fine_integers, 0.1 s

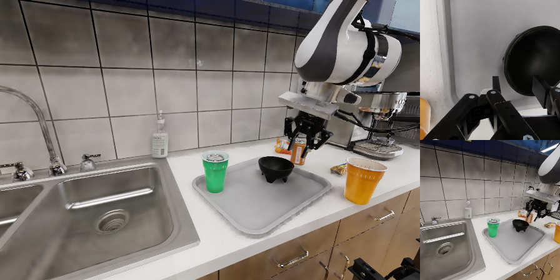R 493 -39 133, 21 6 -98, 92 31 22, 42. Camera 83 388 332, 91 -30 -30, -31 -95 0
49289,-3915,13281,17467,24374,2612,4237

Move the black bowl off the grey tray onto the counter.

50504,-3728,9013,17553,24436,2573,4181
